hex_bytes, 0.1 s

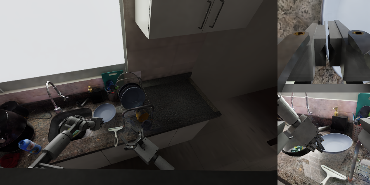R -65 697 295, -72 15 68, 68 0 73, 73. L -310 968 501, 4 86 51, 8 -52 85, 3. Base. Camera 1043, 1 75 66, 100 -1 0

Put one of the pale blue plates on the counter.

8008008008008008000018017DB8248087FF83DFFF800800800
